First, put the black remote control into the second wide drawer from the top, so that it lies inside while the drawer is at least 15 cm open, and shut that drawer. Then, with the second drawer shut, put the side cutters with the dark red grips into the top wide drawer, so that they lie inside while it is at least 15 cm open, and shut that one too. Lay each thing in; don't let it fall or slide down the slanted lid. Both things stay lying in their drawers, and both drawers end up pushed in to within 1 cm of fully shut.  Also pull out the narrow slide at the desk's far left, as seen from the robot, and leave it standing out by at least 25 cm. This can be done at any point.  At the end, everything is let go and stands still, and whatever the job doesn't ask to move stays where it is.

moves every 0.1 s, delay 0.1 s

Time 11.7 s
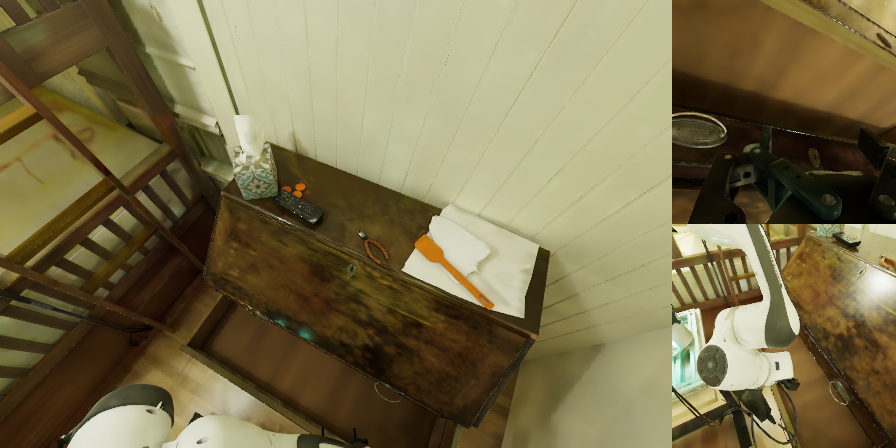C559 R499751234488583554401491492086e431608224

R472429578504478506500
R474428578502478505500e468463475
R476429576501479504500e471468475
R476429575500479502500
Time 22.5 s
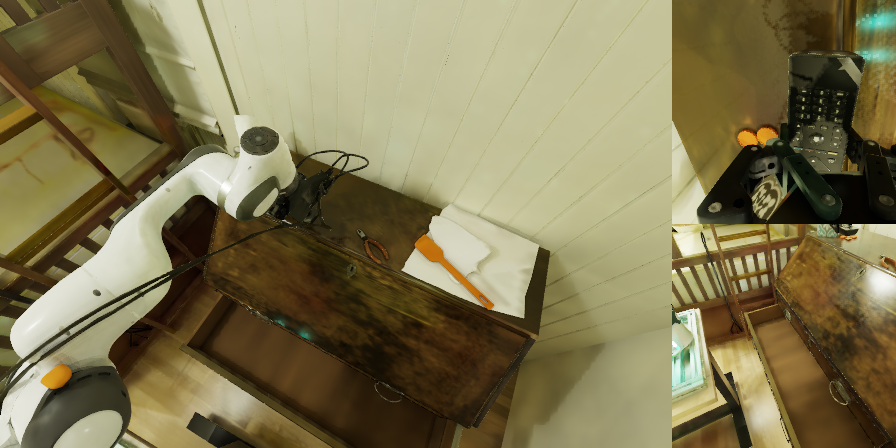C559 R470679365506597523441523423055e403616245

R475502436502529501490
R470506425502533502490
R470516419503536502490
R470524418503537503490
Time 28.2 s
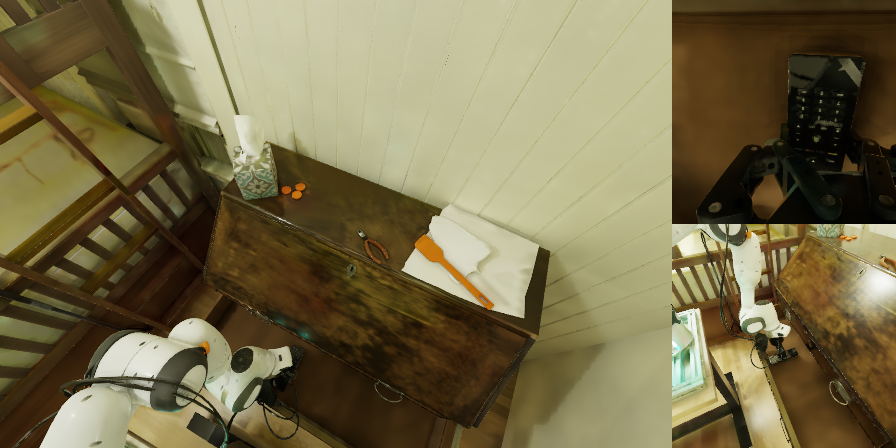C559 R455816268526597499414523545055e411654258

R500498498499500500521
R500498498499500500521
R500498499499500500514
R499487498
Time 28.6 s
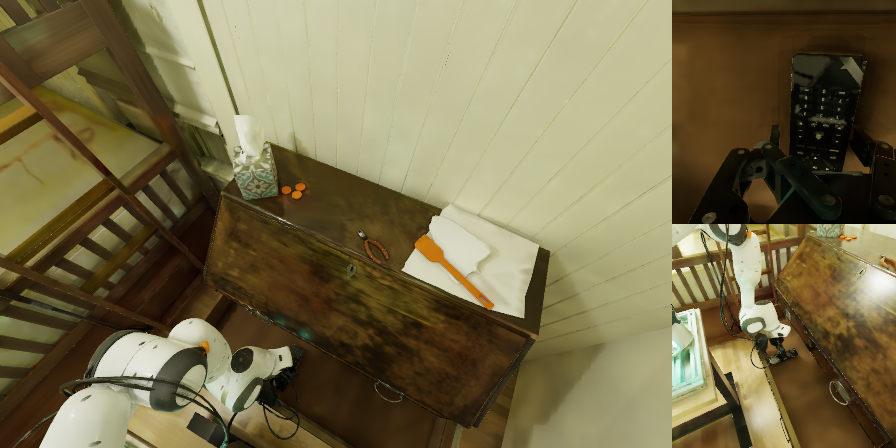C559 R455816268526597499414524545076e411653258

R498475498
R497455496
R495438494
R496429487
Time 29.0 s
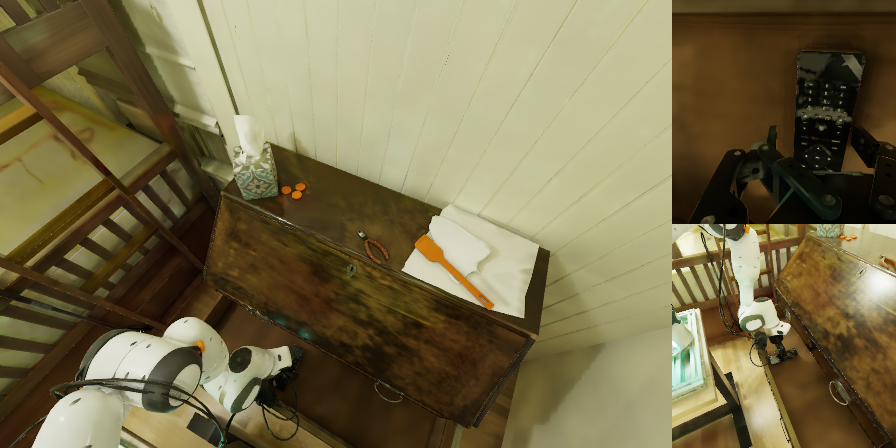C559 R456808268527596499414525545076e409646257

R496425480498500502500
R502435467487501500500
R507447457477502498500
R515457446470503499500
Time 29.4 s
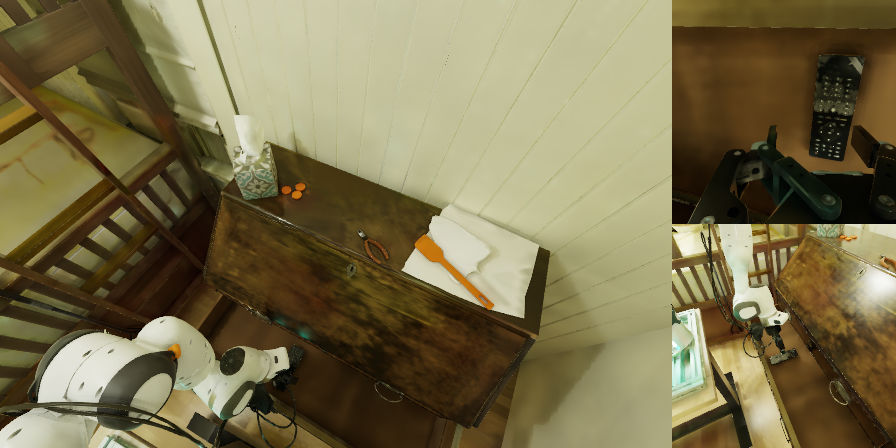C559 R459788257528595486415532542076e401630254

R520465441468503501500
R526475435473504509500
R533482432479505515500
R536490438491506521500
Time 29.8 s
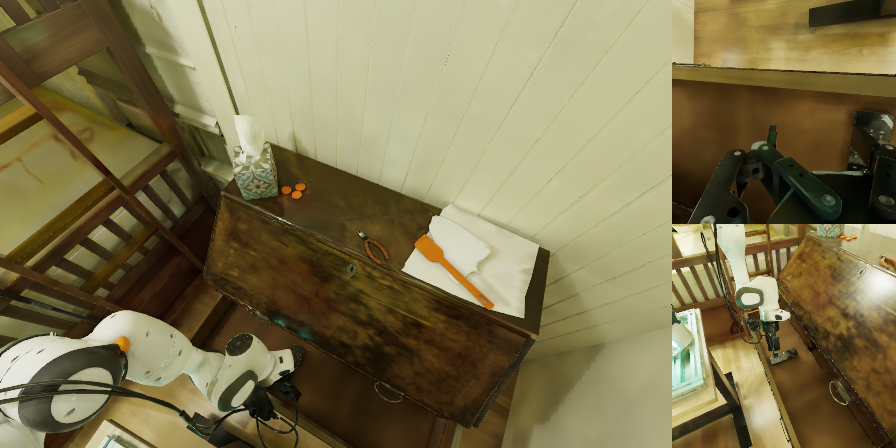C559 R464781237520589459414536536076e399624251

R536495446501506525500
R532498459511505524500
R527499469517504522500
R522499477521503517500
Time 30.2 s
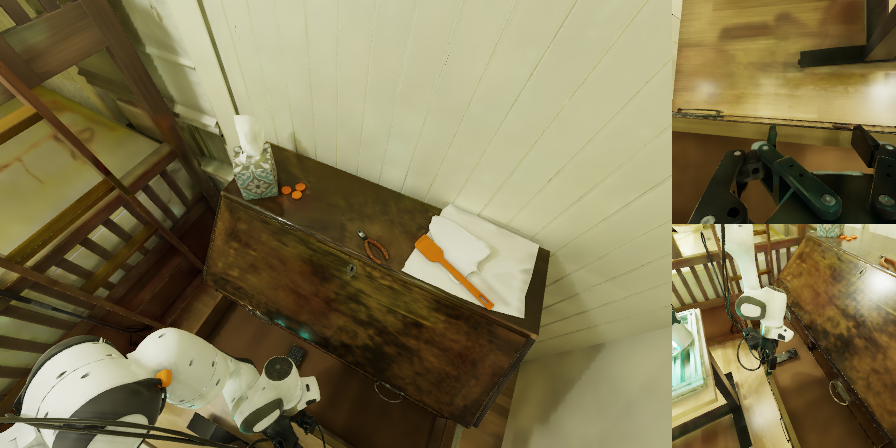C559 R472781219497593464411514543076e421619239

R521499483523502513500
R519501487524502507500
R517503487524502504500
R515506489523501500500
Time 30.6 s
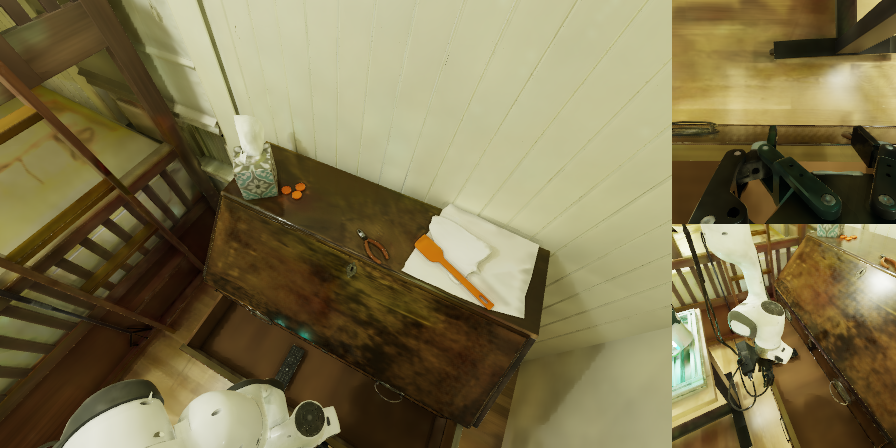C559 R476783213486598485411494546076e442615217

R514509490522501498500
R512514493522502495500
R511519495521502494500
R510528498520502489500
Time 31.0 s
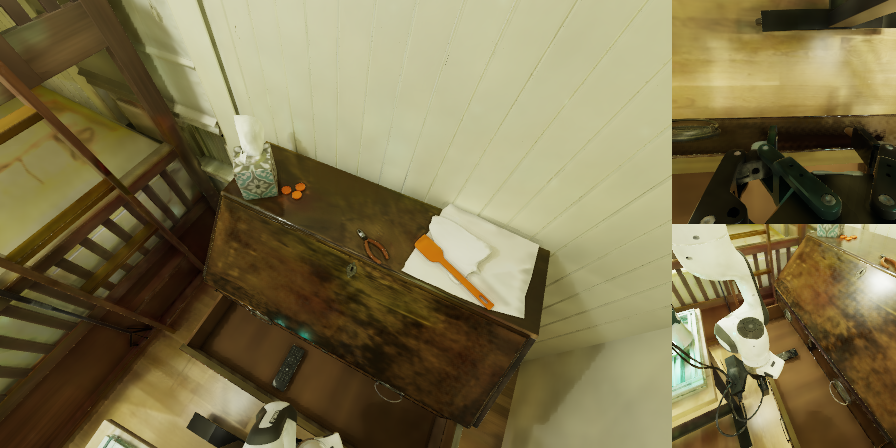C559 R477784209488599504411488544076e453616197

R509536501518503485500
R508539507516503481500
R508540514515503480500
R512532523512503485500
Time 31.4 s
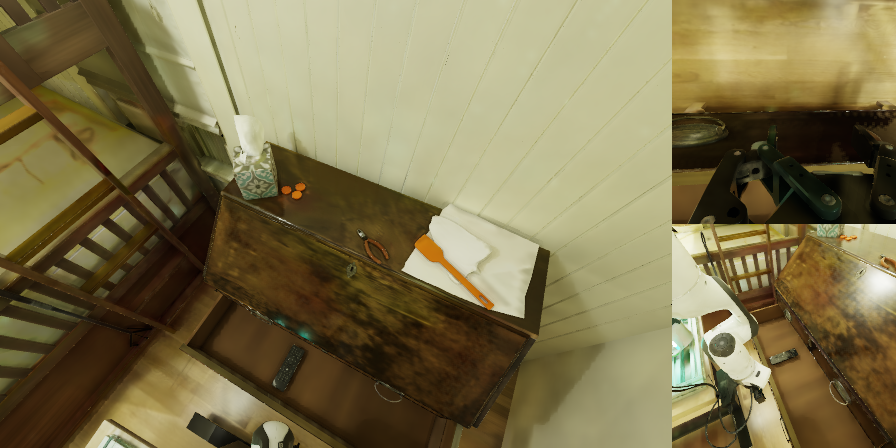C559 R478792207503598517410495544076e461627176

R517524530509503490500
R522514532506502494500
R527507532504502495500
R526503529503502496500
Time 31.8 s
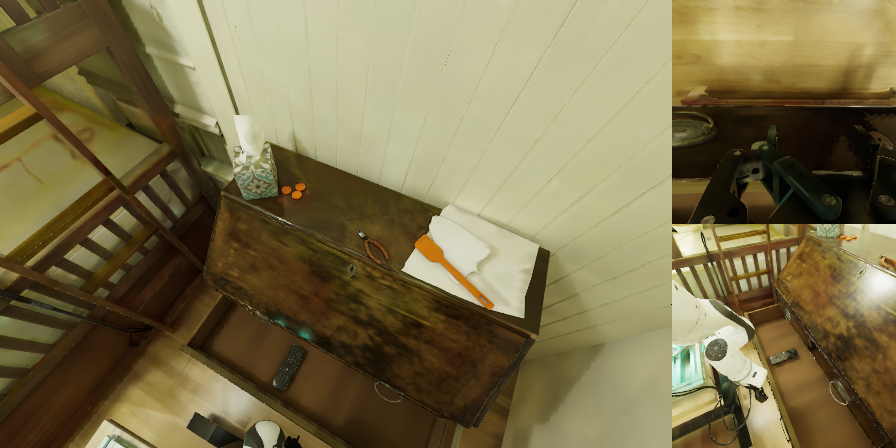C559 R480797214510597523410498544076e465638170

R523503526502503497500
R522504528504504497500
R524504532506504497500
R531504546510503495500
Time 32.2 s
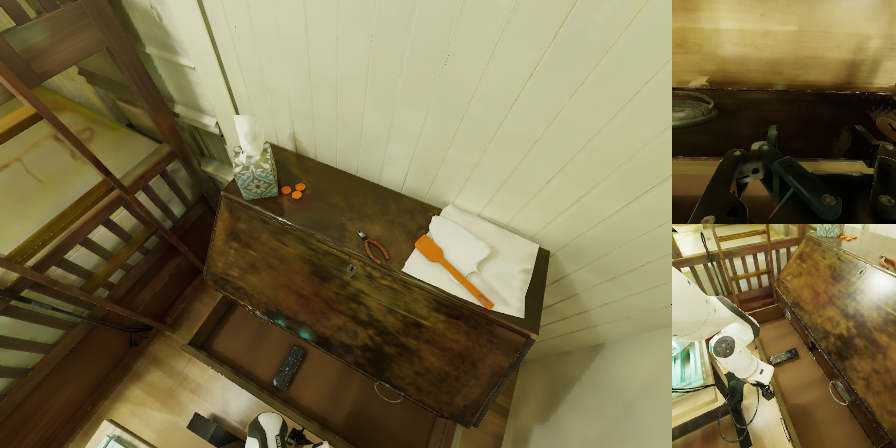C559 R482797218511596524410499544076e466639173

R538504559513503493500
R543504569516503492500
R547503576518503491500
R548503578519503490500
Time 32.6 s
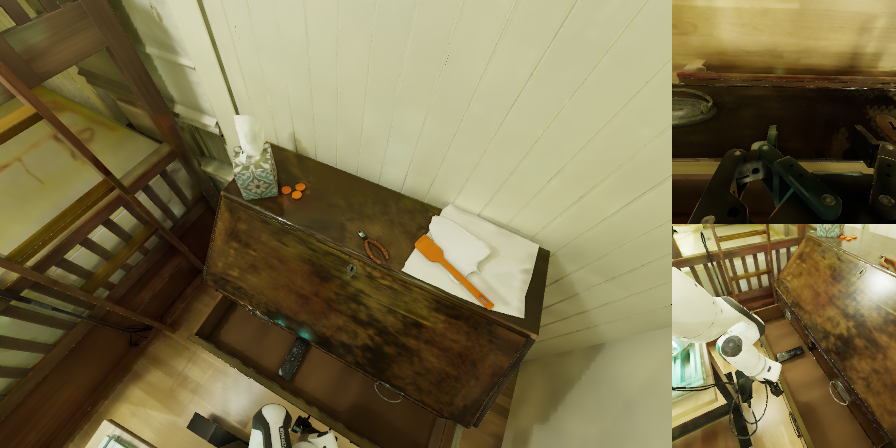C559 R488797230514594531410499544076e467643173

R547503577519503490500
R546503573519504490500
R545502570519504491500
R542502564518505492500
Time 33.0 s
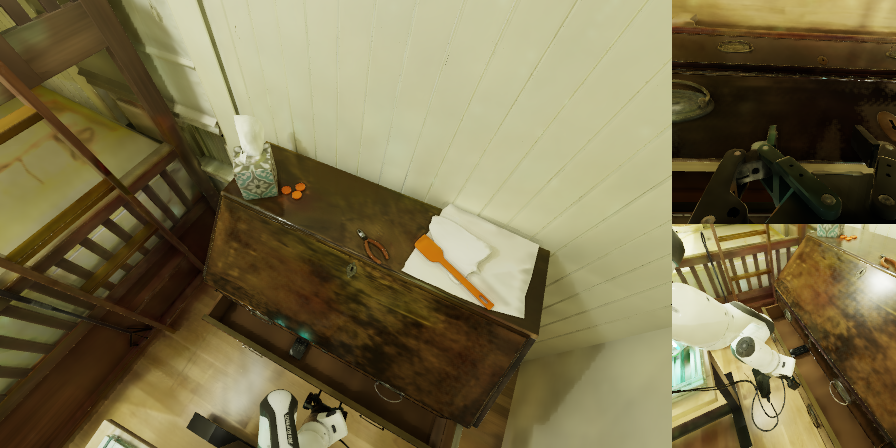C559 R499797250521587545409500542076e469654174

R539502558517505492500
R535502550515505493500
R532502543513505494500
R528501535510505496500
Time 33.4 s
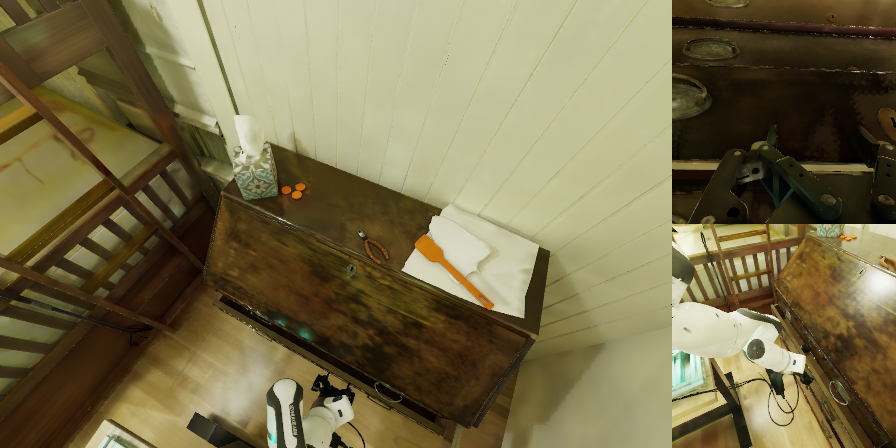C559 R504797262525581553410500543076e469662174

R526501530508505497500
R524501525506504497500
R523501523505504498500
R520501519504503498500
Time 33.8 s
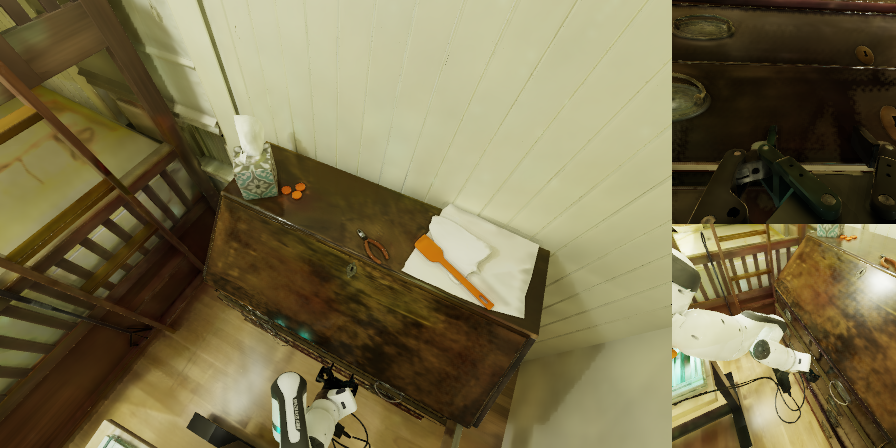C559 R508798268527579555410500544076e469666176

R518500515504503499500
R516500511504503499500
R514500509504503499500
R513500508504503500500
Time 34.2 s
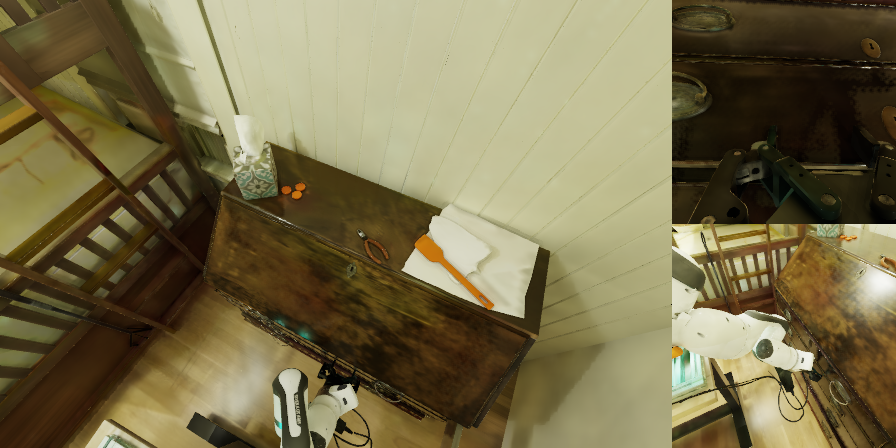C559 R509798269528579555410501544076e469667177

R513500508504503500500
R512500507503503499500
R509501506503502499500
R505501504
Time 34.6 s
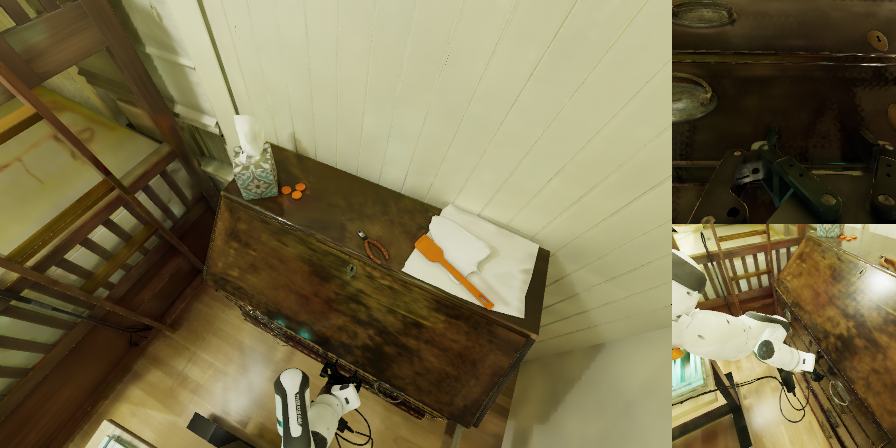C559 R512798270529577556411500546076e469668177

R502500502
R502499503
R501498503
R501497503
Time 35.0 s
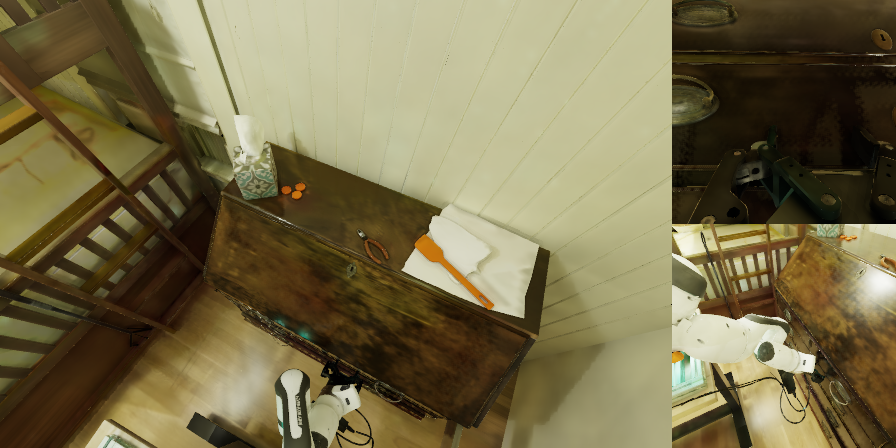C559 R512798270529577557411500546076e469669176

R501497503
R501497503
R501497503
R501497503
R501497503
R501497503
R497492494500500500500
R494486485
R489473469499500501500
R484461453498500502500
R488443444496500502500
R493428440494500503500
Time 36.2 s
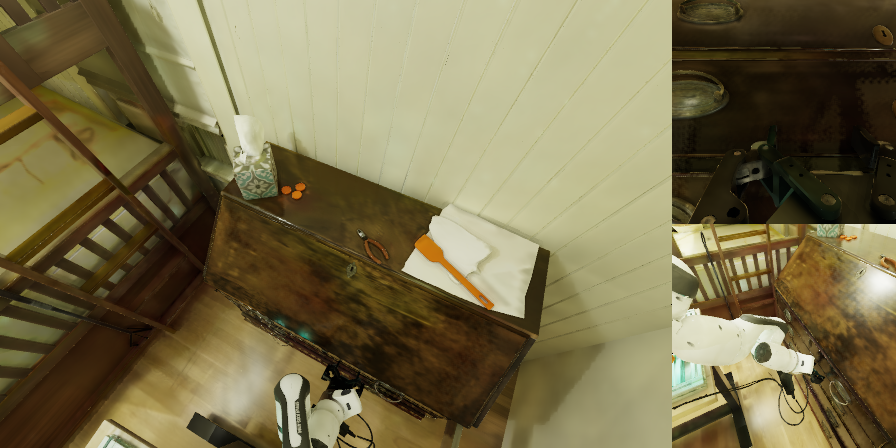C559 R514790263531575558412500547076e468661169

R499420445493499504500
R501418451492498505500
R507436459492497506500
R511455465491498506500
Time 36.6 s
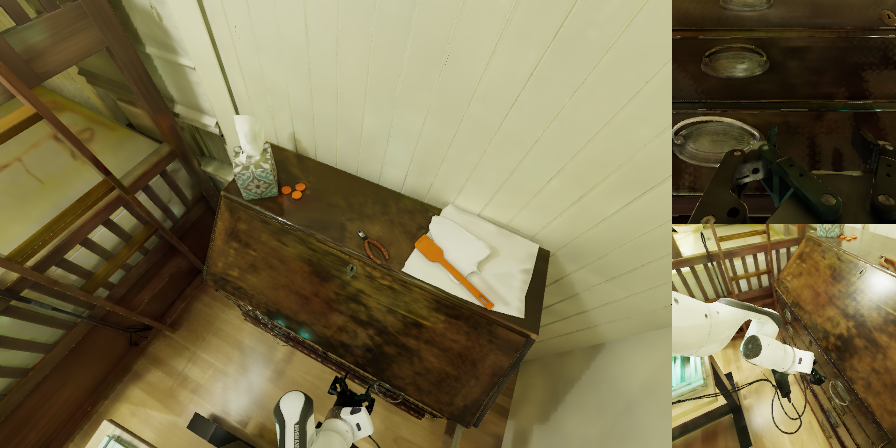C559 R522768255531577557412500547076e466644163

R519484473492499505500
R527505482492499505500
R525520489494500504500
R522528493495500503500
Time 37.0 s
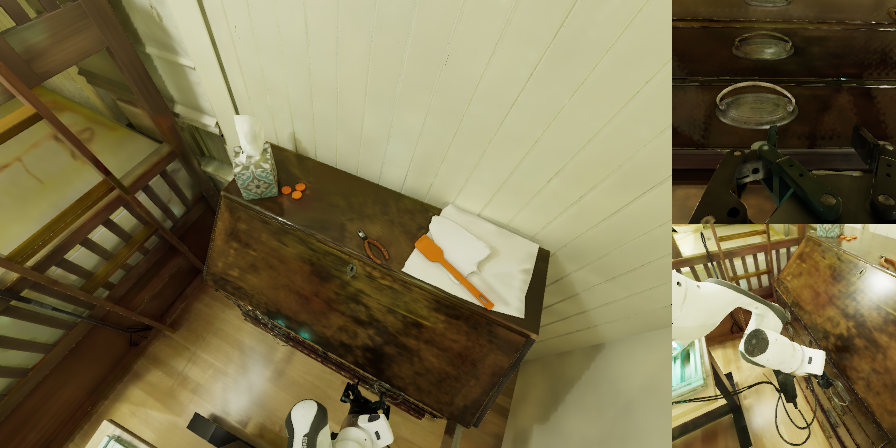C559 R531764251528580554411500546076e464637163

R513533499496501503500
R505536501497501503500
R501533501497501502500
R499529499497501502500
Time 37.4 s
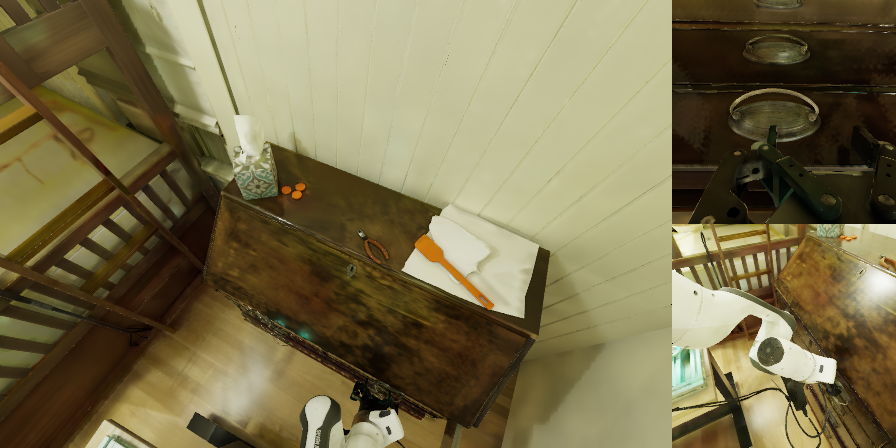C559 R535772253527580553411500546076e466642166

R498520495497501502500
R498513492
R497508490
R495506489
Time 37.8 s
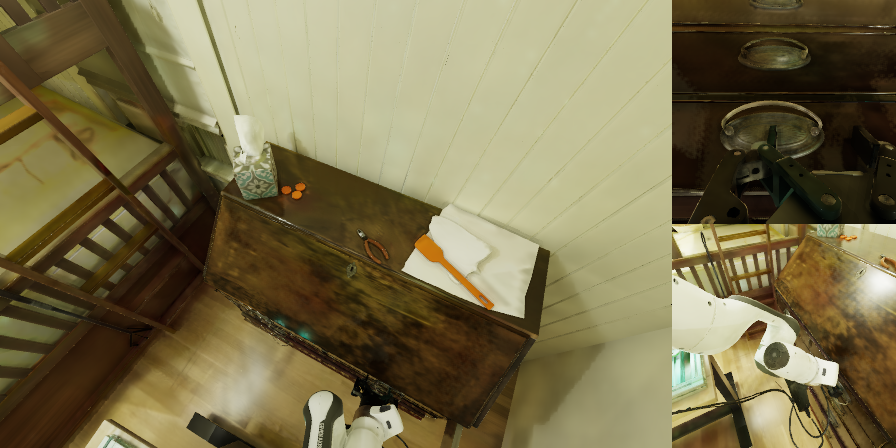C559 R536775255527580553411500546076e467646168

R494506489
R494506490
R494505491
R494502493
